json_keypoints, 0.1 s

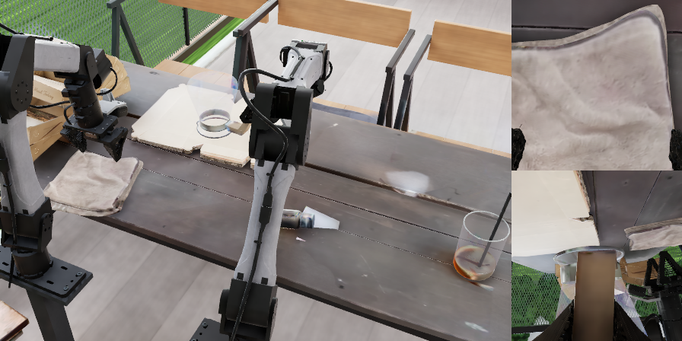R 462 -6 159, -3 78 -63, -99 4 10, 22. L 304 292 73, 9 -2 -100, 1 -100 3, 94. Camera -534 -495 877, 71 33 -62, 43 -90 0
{"right": {"points": [465.7, -99.3, 233.8, 483.0, -6.5, 156.7, 441.3, -4.9, 160.7]}, "left": {"points": [293.0, 294.8, 192.1, 304.7, 235.0, 74.1, 303.1, 348.9, 71.2]}}

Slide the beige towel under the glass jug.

{"right": {"points": [465.7, -99.3, 234.0, 472.0, -6.1, 158.0, 452.1, -5.3, 159.9]}, "left": {"points": [294.3, 297.3, 160.5, 303.6, 239.5, 41.2, 300.0, 353.5, 40.3]}}
